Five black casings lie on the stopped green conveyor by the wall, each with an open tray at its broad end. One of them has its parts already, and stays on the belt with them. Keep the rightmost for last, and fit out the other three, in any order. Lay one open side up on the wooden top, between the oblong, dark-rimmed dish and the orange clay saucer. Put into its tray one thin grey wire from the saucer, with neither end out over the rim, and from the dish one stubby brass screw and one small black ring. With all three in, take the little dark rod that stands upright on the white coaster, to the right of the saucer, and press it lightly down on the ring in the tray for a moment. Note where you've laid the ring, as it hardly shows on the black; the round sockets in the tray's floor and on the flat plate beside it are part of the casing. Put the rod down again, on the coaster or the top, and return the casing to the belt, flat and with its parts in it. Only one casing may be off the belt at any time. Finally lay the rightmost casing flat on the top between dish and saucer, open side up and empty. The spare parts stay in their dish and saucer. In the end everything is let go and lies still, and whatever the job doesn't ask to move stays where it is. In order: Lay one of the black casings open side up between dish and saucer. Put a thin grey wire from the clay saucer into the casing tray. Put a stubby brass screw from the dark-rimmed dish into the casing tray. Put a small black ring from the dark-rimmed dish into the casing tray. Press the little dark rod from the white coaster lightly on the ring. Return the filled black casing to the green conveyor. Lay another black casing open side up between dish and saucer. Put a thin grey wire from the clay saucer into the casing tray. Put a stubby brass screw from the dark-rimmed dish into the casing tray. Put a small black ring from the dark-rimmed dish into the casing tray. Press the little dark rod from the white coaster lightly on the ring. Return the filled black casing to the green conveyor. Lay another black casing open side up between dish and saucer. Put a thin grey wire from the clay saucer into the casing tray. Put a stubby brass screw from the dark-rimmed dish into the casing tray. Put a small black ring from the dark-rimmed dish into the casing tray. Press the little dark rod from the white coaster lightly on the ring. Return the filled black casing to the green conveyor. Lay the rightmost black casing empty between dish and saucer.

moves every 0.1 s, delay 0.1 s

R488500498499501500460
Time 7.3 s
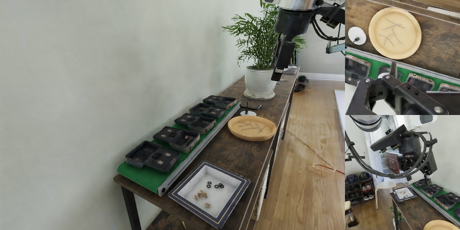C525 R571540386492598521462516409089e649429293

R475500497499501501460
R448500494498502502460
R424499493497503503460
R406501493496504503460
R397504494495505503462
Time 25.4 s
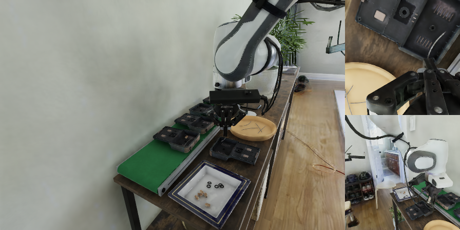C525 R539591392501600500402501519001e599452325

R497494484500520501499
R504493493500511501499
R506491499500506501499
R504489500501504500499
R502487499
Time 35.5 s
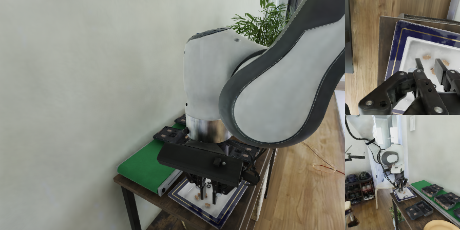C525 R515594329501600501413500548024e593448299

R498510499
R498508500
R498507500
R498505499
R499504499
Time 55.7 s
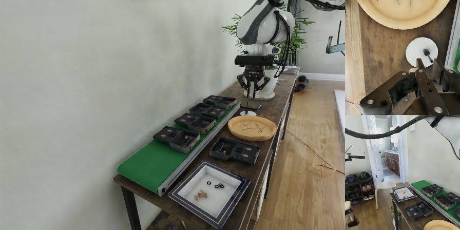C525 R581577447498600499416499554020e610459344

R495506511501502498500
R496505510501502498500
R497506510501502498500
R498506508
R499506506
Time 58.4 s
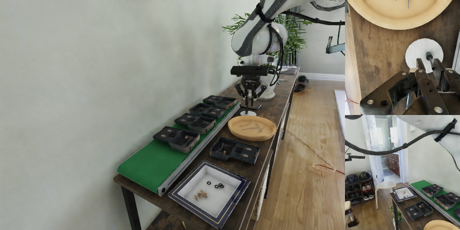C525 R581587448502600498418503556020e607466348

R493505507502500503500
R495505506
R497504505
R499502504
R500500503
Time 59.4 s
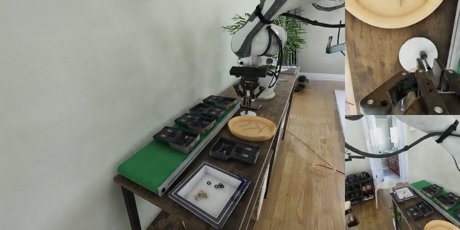C525 R579588450499600500418500557020e607467348

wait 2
R500500499500500499480
R500500499500500499480
R500500499500500499482
R500500499500500499492
R500489499500500499495
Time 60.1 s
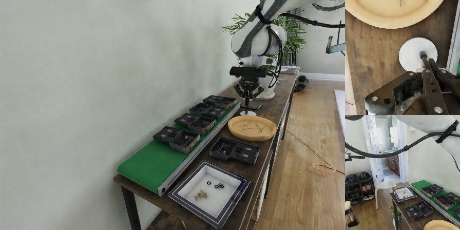C525 R579588450499600500417500556005e607467348

R501477499500500499495
R501468497500500499495
R502461494
R496467479
R490477465
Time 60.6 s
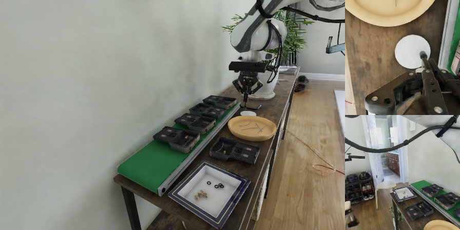C525 R577582451498600501417498556005e607464347

R480487442499502498496
R473494424498502497495
R469495414
R468493410
R469492409
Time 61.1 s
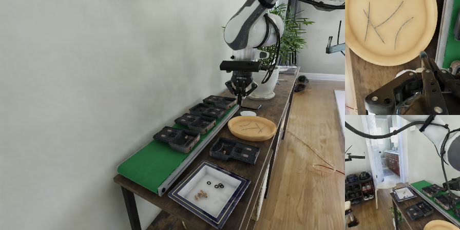C525 R564579433499600499417500555005e605457337

R471491410
R473491411
R473492412
R477492421
R480493430
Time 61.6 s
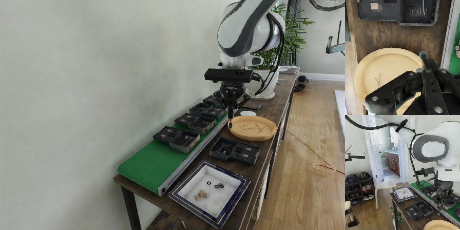C525 R546579401501600498417501555005e603448323

R490499450
R498504467
R505511483
R509515492
R509516496
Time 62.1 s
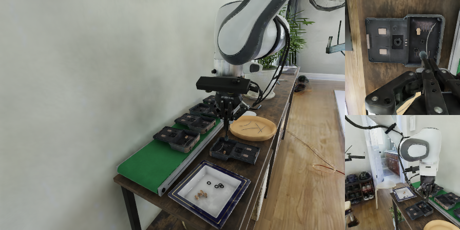C525 R540581386500600499417501555005e603445317

R507516497
R505512497
R503507497
R503503497
R503501498
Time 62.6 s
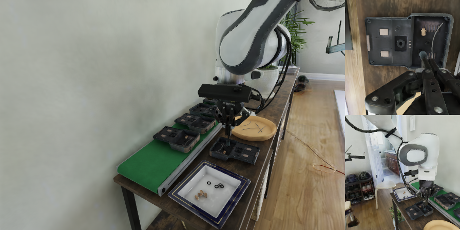C525 R541585385502600499417502555005e601446317

R503501498
R503501498
R503501497
R502500497
R501499497
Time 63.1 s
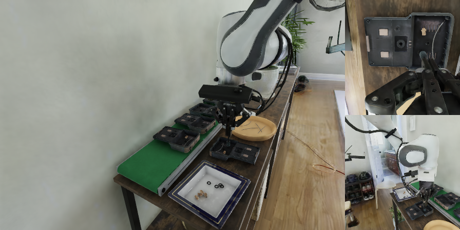C525 R541586385501600500417501556005e601446317

R501498498
R501498499
R501499499
R500500499
R500501499
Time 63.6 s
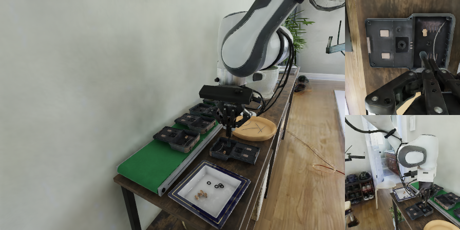C525 R541586385500600500418501557005e602446317

R500503499
R500504500
R500506500
R500508501
R500507501
R500507501
R500507501
R500507501
R500507501
R500507501
R500507501
R500507501
R500507501
R500507501
R500507501
R500507501
R500507501
R500495501
R500482501
R501471503
R502459504
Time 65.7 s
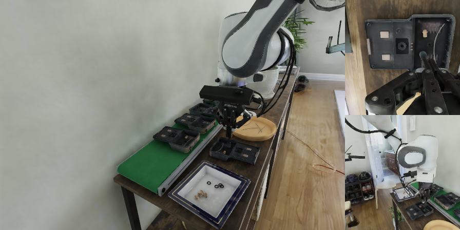C525 R541586385500600500418500558005e602446318

R512461518
R523468532
R536478553
R545486570499499497496
R549489580499498497496
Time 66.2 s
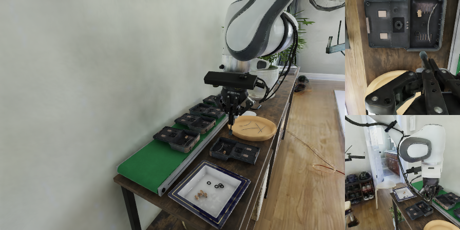C525 R547578394498600501418498558005e606444319

R548492585499498498496
R544495585498498498496
R541496585498498498495
R539497584498498498495
R538497584498498498495
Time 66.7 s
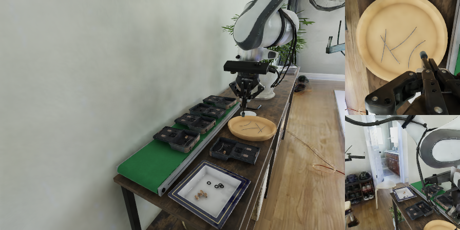C525 R567577425498600502418497558005e609449331

R531496573498498498495
R525496563498498498495
R512504543498498498495
R502512527498498498495
R496517514498498498495
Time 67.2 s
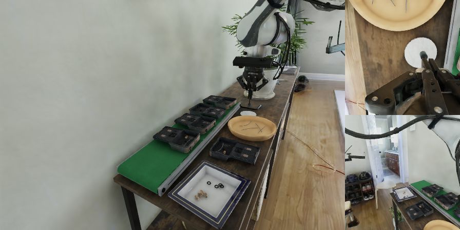C525 R581579448498600502419498558005e610459343

R493518507498498498495
R493510505498498499495
R494501506
R496494508
R496490508
